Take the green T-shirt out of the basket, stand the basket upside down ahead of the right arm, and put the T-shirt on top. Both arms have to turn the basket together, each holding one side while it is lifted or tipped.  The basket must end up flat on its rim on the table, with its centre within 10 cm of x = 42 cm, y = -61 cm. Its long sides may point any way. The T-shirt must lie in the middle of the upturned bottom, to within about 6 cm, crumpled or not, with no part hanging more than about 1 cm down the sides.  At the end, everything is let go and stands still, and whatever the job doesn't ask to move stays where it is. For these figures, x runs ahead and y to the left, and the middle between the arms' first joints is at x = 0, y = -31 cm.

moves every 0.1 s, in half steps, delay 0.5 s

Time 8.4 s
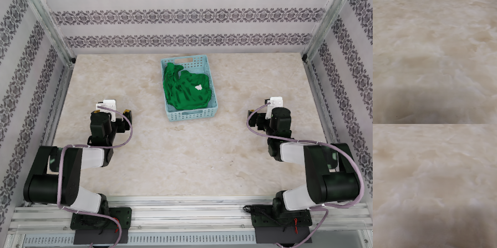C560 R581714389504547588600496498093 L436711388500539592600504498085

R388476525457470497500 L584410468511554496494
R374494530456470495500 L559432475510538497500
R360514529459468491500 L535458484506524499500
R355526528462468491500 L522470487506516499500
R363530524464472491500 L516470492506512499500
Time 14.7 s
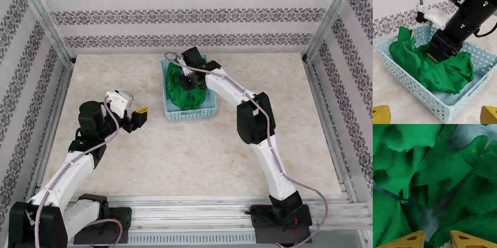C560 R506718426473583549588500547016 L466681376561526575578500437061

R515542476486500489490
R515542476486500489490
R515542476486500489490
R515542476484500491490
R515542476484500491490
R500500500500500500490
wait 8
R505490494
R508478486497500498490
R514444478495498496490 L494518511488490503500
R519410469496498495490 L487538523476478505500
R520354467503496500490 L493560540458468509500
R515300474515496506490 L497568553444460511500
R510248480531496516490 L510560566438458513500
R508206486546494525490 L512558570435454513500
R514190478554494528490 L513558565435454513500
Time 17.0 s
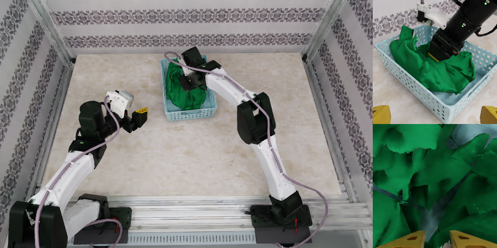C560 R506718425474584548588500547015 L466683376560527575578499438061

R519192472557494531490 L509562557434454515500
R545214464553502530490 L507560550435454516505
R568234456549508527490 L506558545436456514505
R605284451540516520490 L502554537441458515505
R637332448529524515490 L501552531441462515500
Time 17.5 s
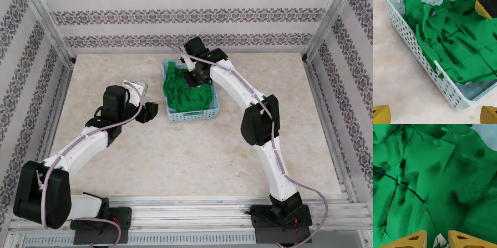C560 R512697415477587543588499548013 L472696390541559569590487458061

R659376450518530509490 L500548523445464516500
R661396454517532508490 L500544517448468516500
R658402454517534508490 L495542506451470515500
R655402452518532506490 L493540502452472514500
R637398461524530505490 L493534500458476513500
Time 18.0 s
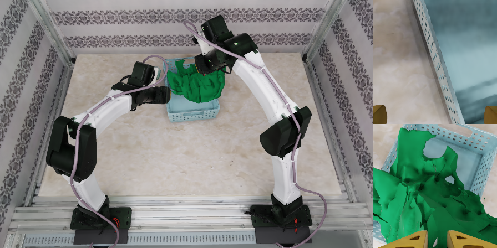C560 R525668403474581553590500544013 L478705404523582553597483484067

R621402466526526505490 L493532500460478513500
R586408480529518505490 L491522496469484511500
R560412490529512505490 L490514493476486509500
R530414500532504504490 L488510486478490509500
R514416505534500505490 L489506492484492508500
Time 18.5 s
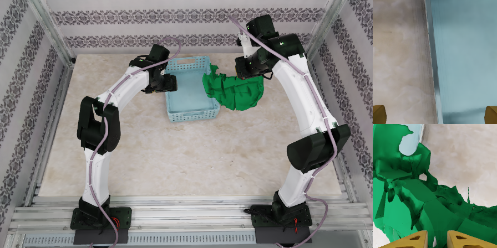C560 R558664393490587549597499522013 L483711415513592538599485502067

R504412511536498505490 L485510486484494508500
R504412511538498506490 L484516478484494508500
R504412511538498506490 L482518474484494508500
R504412511536498505490 L483516477487496508500
R503416512536498505490 L483516480487496508500
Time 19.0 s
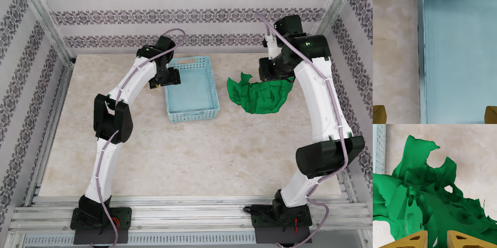C560 R570663389495589546599499512013 L485710420511594533599486509067

R500430517532498504490 L483516480487496508500
R497450520525498504490 L485514481490496507500
R496472522516500502490 L488510486491498506500
R497488520509500502490 L490504490495498504500
R498498513 L494502495
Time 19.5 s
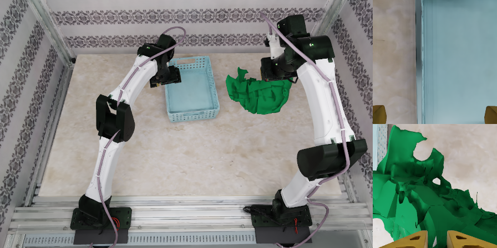C560 R571660388495587549599499513012 L485711420510594531599486510067

R498502509
R499506504
R500508503
R500508503
R499508502
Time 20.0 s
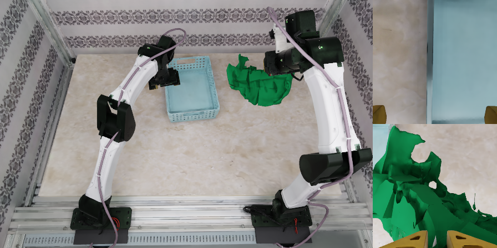C560 R570652390492579560599499513012 L484712417507596527599490512067

R500508500
R502508501
R502508501
R499508502
R500506500
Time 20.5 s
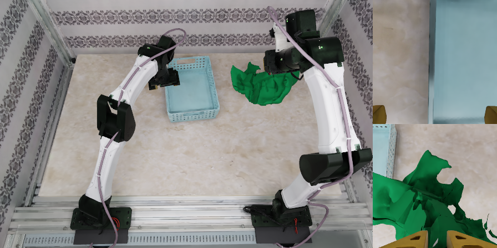C560 R570652390492579561599499513012 L484712417507596527599490512067

R500504500
hold
hold
hold
hold
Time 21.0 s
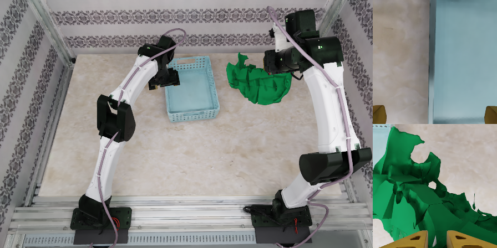C560 R570652390492579560599499513012 L484712417507596527599490512067

hold
hold
hold
hold
hold
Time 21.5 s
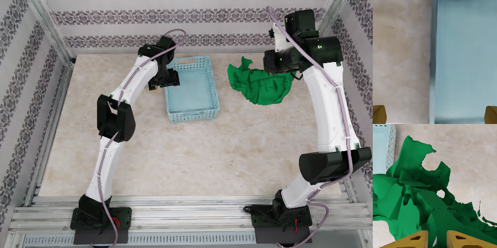C560 R570652390492579560599499513012 L483713417506596526599490512067

hold
hold
hold
hold
hold
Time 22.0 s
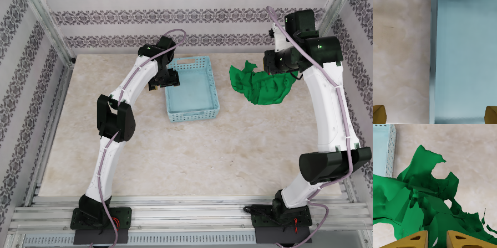C560 R570652390492580560599499513012 L483713417506596526599490512067

hold
hold
hold
hold
hold
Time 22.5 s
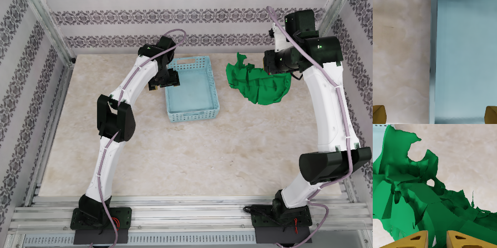C560 R570652390492580560599499513012 L483713417506596526599490512067

hold
hold
hold
hold
hold
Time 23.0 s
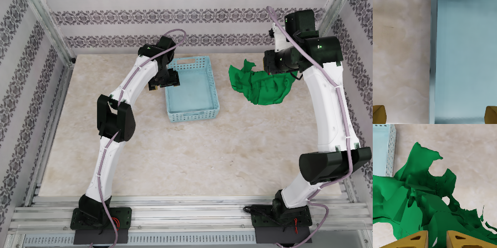C560 R570652390492580560599499513012 L483713417506596526599490512067

hold
hold
hold
hold
hold
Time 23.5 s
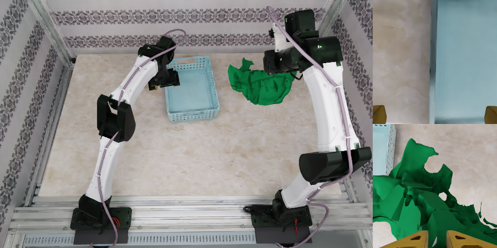C560 R570653390492580560599499513012 L483713417506596526599490512067

hold
hold
hold
hold
hold
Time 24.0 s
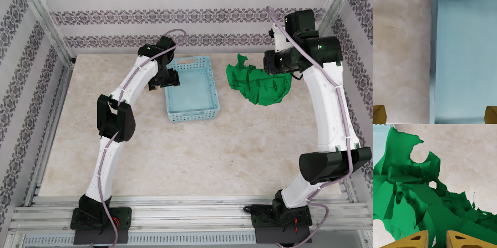C560 R570653390492580560599499513012 L483713417506596526599490512067

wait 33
R509504492498498499490 L506514499497502498500
R516506482497494500490 L508528499495504496500
R549522459491494498490 L511560496487506498492
R574538436486492499490 L512586494482506497492
R602552412481492498490 L512586497482506497492
R613556400480490497490 L512594497481506498500
R616560397478488499490 L508584499486506499460
R612566399476486499490 L507566500488504499462
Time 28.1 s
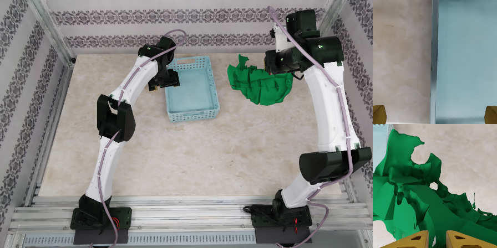C560 R572653390493580559599499513011 L483714417506597525599491512065

R613568407478488499490 L508548503493504500462
R615566414482488497490 L506546505494504498480
R593578437491490496490 L506546505494504498494
R570592458498492496490 L506546505494502498500
R522614474501488498490 L510538507497504498500
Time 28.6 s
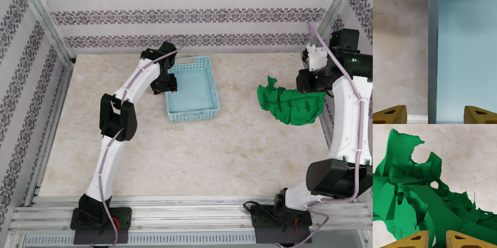C560 R602664374499588548600498506011 L484720415507598519599491511019

R495618481507488500490 L511532508501504496500
R478608473511488498490 L511526496504504495498
R472602461511490498490 L512522484505504494498
R469598451510492500490 L510522457504504495497
R465598446509492502490 L508522430501506498498
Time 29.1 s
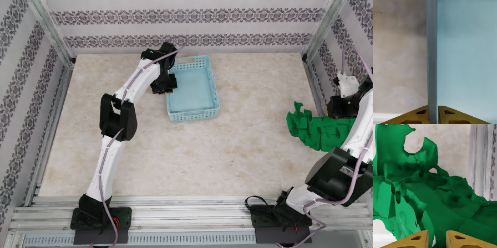C560 R623681361502593536600497503011 L484720415507598519599491511003

R465588443508494503490 L505522401497506500498
R462576444506492505490 L506520379494508505497
R466558452504494505490 L505522358491510506498
R467546457502496507490 L499522346490510507497
R472534471500496507524 L491526340486508509497
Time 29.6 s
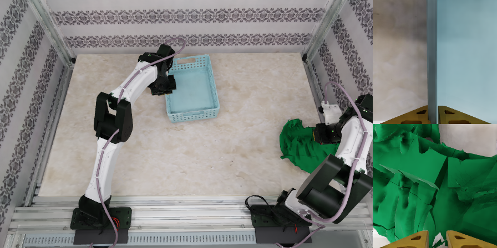C560 R619707350501594535600497505011 L484721413512596524598485509003

R472530474496496509524 L485528341483508512498
R473528477494494511540 L483532367482506514498
R475522481496496509526 L477534387481504515497
R475522481496496509530 L476534419481500515497
R475520481496496509518 L474534435481498515497
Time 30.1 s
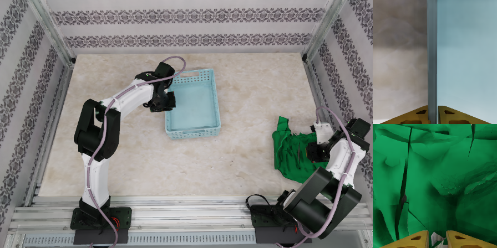C560 R616715343502592539600495505015 L485721390516596525599483502003

R480514487497496508509 L474532442481498515497
R486504492501498506500 L472534444481498515497
R488504493 L472534444481498515498
R491502496 L472534444481498515497
R482490487494500508500 L472534444481498515525
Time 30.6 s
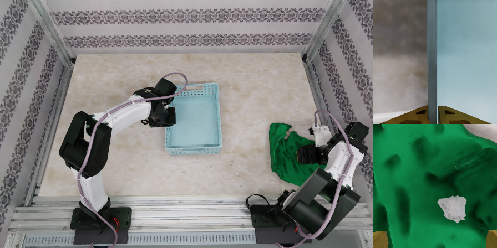C560 R615718341500593536600497506074 L486721378517595524598483498003

R474478478489500512500 L472534444481498515525
R471434475489500514500 L476528449481498515540
R475392481492500511500 L487504478493498510524
R488348499499504504500 L492494504496500505512
R493330502502508501500 L494496515492502504500
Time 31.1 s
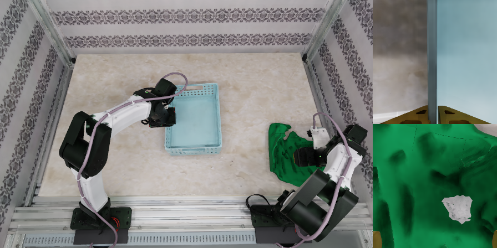C560 R613719340498593537600499507074 L486721378517596524599483498009

R473344529504510498500 L493500542488504503500
R452366557506510495500 L495498569484504501500
R419420574501506498495 L492492597484504498500
R415456579497510500495 L492488607484504495500
R408482586493512500493 L498482599490504493500
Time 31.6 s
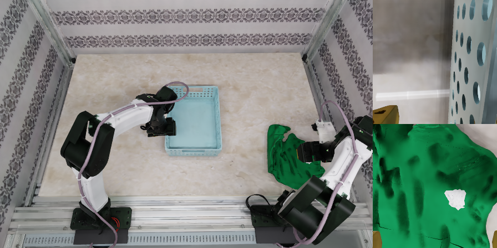C560 R611702339496593535600502507074 L482727369509599512600491500049

R403484597495512496500 L500480586493504492500
R395480616504512495494 L502478557496506492500
R389476629512512494500 L503478542499506492500
R385490639515518496495 L500484520498504493500
R380504642517522500500 L499488512498504493500
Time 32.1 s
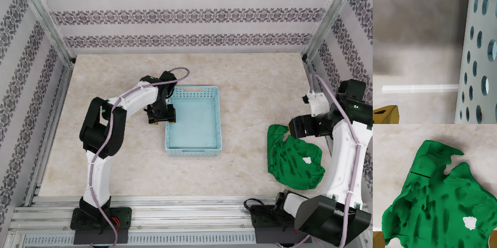C560 R595682351493592539599501516069 L482729386506600504600494502049

R381538631515530504500 L500492510498502493500
R385562619511534506500 L499492512500502493500
R386582607508536506500 L499492514500502493500
R386590604507536508500 L501492516502502494500
R393582597508534506500 L499492514502502494500
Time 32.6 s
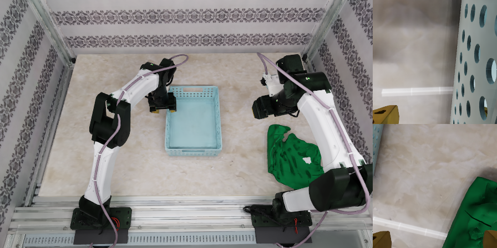C560 R566684370489595531597504523060 L482727395507600502600493501049

R401570591511530506500 L501496508
R425538579515524504500
R445518566516518502500
R469498554517514500500
R481492545517512500500
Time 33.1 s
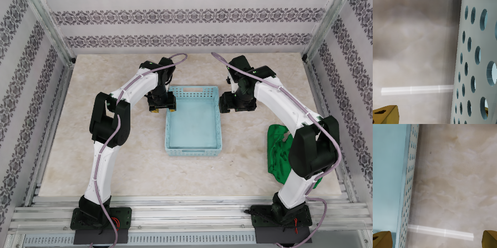C560 R545703381490597523599507511060 L482726396509600502600491500049

R487492538515510496500
R489494534515508496500
R489494534514506495500
R489494534514506495500
R490496530512504497500
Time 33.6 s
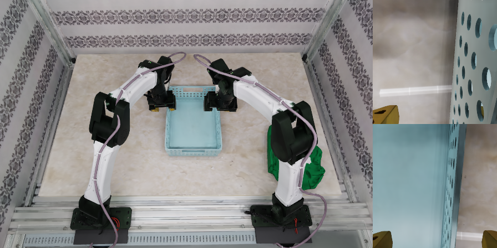C560 R534712388489597523599510503060 L482726397510599502599490499049

R495500519508504499500
R500500510
R502500504
R500502500
hold
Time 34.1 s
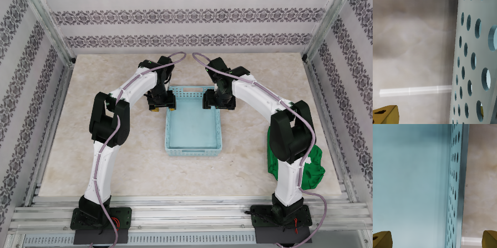C560 R532711392490596527600510501060 L482726397510599502599490499049

hold
hold
hold
R505508496491498498500 L500504500496500502500
R510516493484496498500 L501506498495500504500
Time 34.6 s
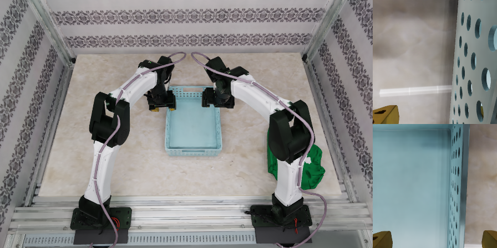C560 R532711393491595530600509499060 L482726397510599502599490499049

R522526501472496497500 L507508508492502504492
R536532502462496497500 L512510514491502506492
R540546517458496499490 L518502526496502502491
R540558523459498501490 L519498527500502500495
R528564513460496503484 L514492518
R516564499463494502489 L512492514500502500500
R508544486470494503490 L504496501
R508524483478494503495 L500502490
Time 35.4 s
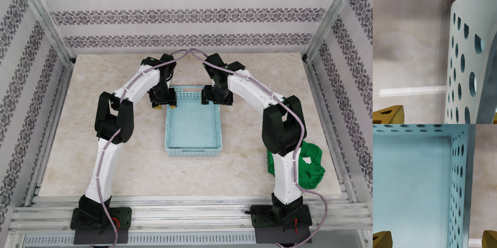C560 R534715400493597522600508498056 L485727402510599501600490499040

R509506479482496504492 L498504489496502502492
R510500477485496504494 L499504492496502502492
R511502476485496504500 L500504493
R514504475485498504500 L500504493
R514504475486498502500 L501502496
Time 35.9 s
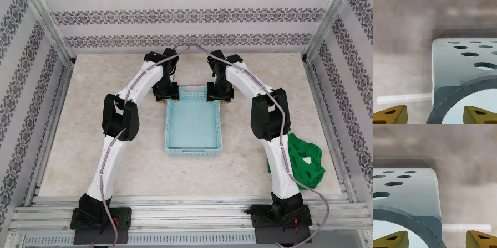C560 R536726406493599509600507497036 L487725407511599503599489499038

R513504477486498502500
R513504480489498502491 L501500498500502500492
R506504485492498501491 L503500500500502500492
R503504490494498501495 L503498500500500500495
R500504493
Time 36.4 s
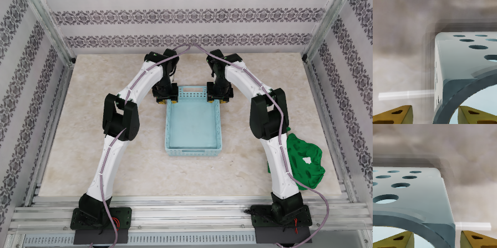C560 R536726406492599508600508498030 L487726406510599502599490499030

R500502497
hold
R500502500500500500478 L503500500500500500478
R500502500500500500478 L503500500500500500478
R502502501501502498493 L500502500502500501492
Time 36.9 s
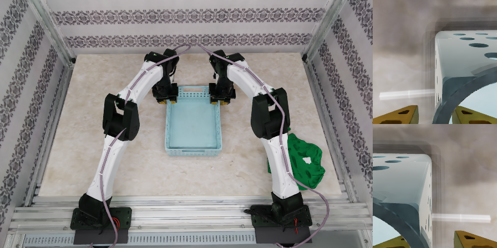C560 R537726404491600503600509499022 L486726406510599501599490498022

R505502504 L493502502
R505502504 L493502502
R504502505 L496502502
R502502504
R502502504
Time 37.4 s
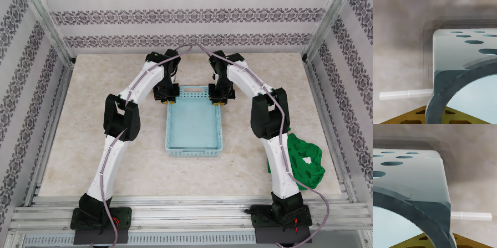C560 R536726403490599502599510499003 L488726405510600501599490498003

hold
R502500504
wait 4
R503486510508502499498 L500486510508500499497
R502474517516502499498 L501472518517500498497
R505436524531502499498 L502436524531500499497
R507400530547502498498 L503402530544498498497
R515354536566504500498 L511358536562500497497
R521314541581504499498 L516320542575500497497
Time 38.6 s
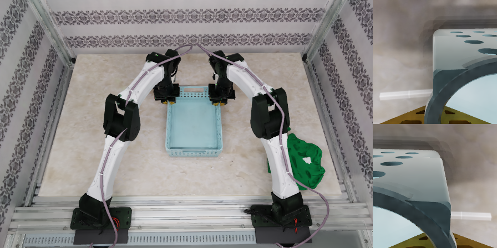C560 R537726403490600502600510499003 L488726405510600502599490498003

R531292541591506499498 L528296546586502495497
R535286539594506499498 L535290547590502493497
R542294534598508499498 L545296544594502491497
R546298532603508500498 L552300544598504489497
R551316526604508499498 L558316539601504486497
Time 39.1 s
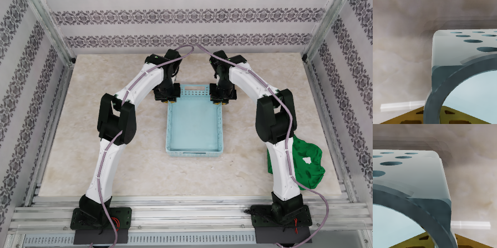C560 R539716402493598519600508498003 L490716405510598519599491494003

R551324521605508497498 L561324536600506483497
R547342518602506497498 L556342532597506481497
R544350518601504496498 L553352530596506480497
R534360518596502495498 L543362525591504479497
R528362516596500495498 L537366521589504479497
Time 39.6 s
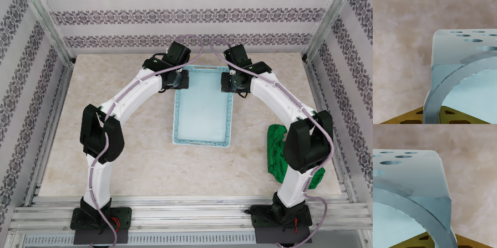C560 R549690403499578562600506495003 L500690408516578561598492484003

R520374513592498494498 L528378516584504478497
R517388508588496494498 L523396510579502479497
R509416504578496494498 L514426505569502482497
R507444500568496494498 L510454503560502483497
R506472499552496494498 L508482503547504488497
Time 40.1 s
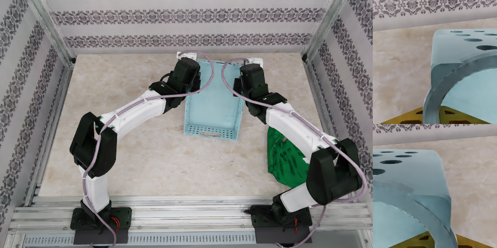C560 R558684401506550586600503491003 L510683410523549584597495476003

R503502500539496495498 L506510505534504491497
R501522498522496494498 L503526502521504496497
R502542497506496495498 L502542501507502500497
R501540496496496495497 L502540501
R502540497492498497497 L502540501495502504497
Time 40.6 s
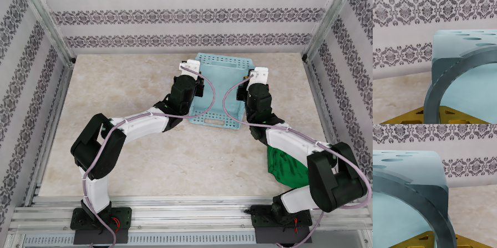C560 R561680402508513599600502492003 L513679410526513596596499474003

R501540496490498497514 L503540502495502504497
R502540497488498496513 L502540504495502504497
R501538496488496496510 L502538504495502504497
R494504498 L502540504493502502497
R491486498504494501500 L500538503493502502497
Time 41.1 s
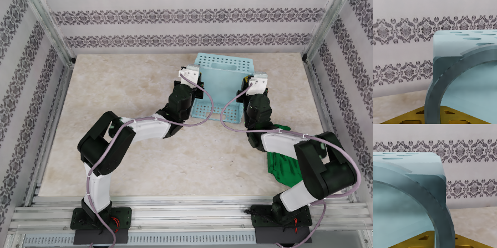C560 R561680402508500600600501492003 L513679410527503596596500473003

R491482498506496502500 L500538503492502504497
R492498497494496501500 L500538503492502504497
R494514495483496500500 L502538501491502506497
R494522491470498500500 L502538501491502506497
R493520490460498500500 L502538501491502506497
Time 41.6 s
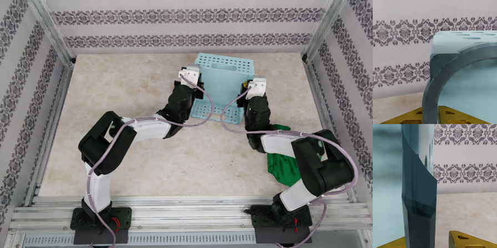C560 R563688402509507599600498491015 L513680410527501596596500473003

R492510491453498502500 L502538501489502504497
R493512490444500501500 L503538500490502507497
R495520484437500500500 L507538498488504509497
R498528476430500500500 L508534496490504507497
R499534472424498500500 L511534496491504508497
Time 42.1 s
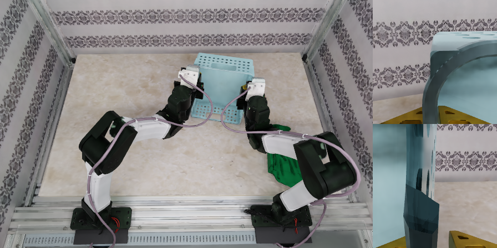C560 R562691400507518598600497493015 L513680411527500596596499473003

R500538467422496501500 L511534496490504510497
R503528477430498502500 L509534494490504510497
R505516486440500502500 L508534496491504508497
R506504492459500501500 L507534498490502507498
R506496499473500502500 L508534496491504508497
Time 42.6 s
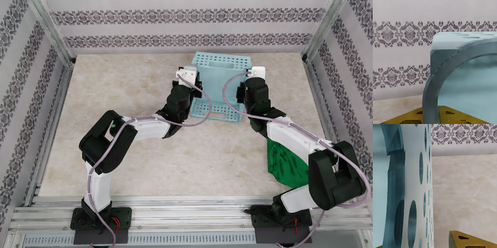C560 R561687401507546588600499493015 L511680412525499597597497475003

R509496504487502500500 L512532494490506510497
R508494509494504501500 L512532494490506510497
R510492513 L512532494490506510498
R509492514 L512532494490506510498
R509492514 L512532494490506510498
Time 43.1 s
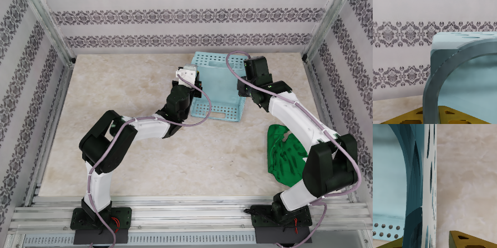C560 R560688399503571570600500496015 L511680412525499597597497475003

R509490514 L511532496490506510498
R508490516 L512532494490506510498
R509492514504504498500 L512534494490506510498
R508492513506504499500 L512534494490506510497
R509494512506504499500 L515532494492508511497
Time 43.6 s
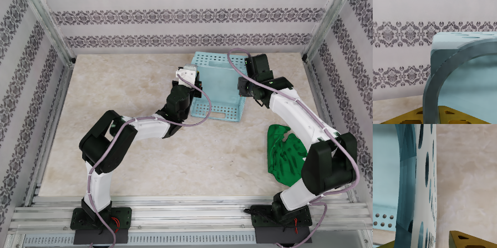C560 R560688398503574567600500496015 L511680412525499597597497475003

R509494512506504499500 L515532494492508511497
R507494510506504499500 L515534494492508511497
R507494510506504499500 L515532494492508511497
R506494509504504498500 L515532494492508511497
R507494508 L515534494492508511497
